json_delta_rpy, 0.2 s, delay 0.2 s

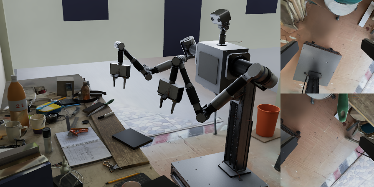R 642 -401 147, 9 6 -99, 62 -78 1, 82. L 501 130 158, 15 -6 -99, 40 -91 12, 82. Base. Camera 1193 1616 849, -31 -89 -34, -94 33 0

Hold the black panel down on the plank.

{"right": {"grip": 0.99}, "base": {"forward": 9.0, "left": 4.2, "turn_left": 0.0}}
